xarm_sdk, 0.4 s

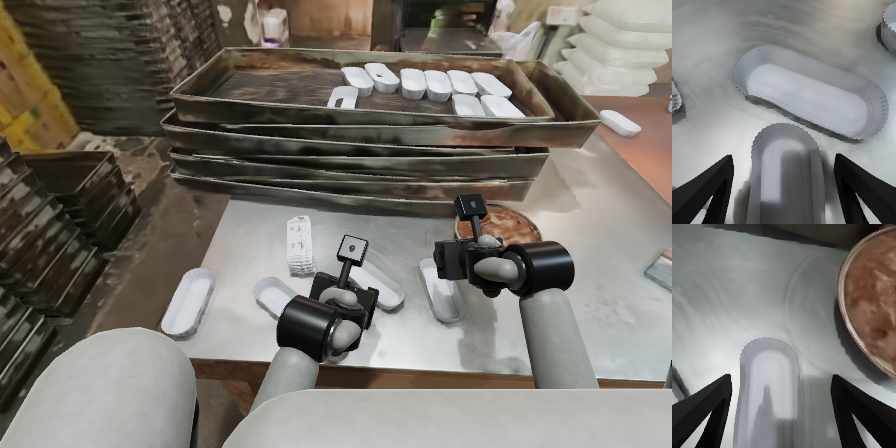R 477 -164 103, 68 7 -73, 11 -99 0, 63. L 410 37 72, 65 -24 -72, -36 -93 -1, 64. Base. Camera 63 60 606, 71 1 -71, 0 -100 -1
right.set_servo_cartesian([477.3, -164.0, 102.7, 179.7, -43.5, 6.5])
right.set_gripper_position(599)
left.set_servo_cartesian([410.1, 37.4, 72.3, -179.1, -44.2, -21.5])
left.set_gripper_position(607)
base.move(0.0, 0.0, 0.0)

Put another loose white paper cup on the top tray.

right.set_servo_cartesian([477.4, -164.2, 102.7, 179.7, -43.4, 6.5])
right.set_gripper_position(611)
left.set_servo_cartesian([409.8, 37.4, 72.1, -179.2, -44.2, -21.4])
left.set_gripper_position(613)
base.move(-11.8, 3.7, 0.9)
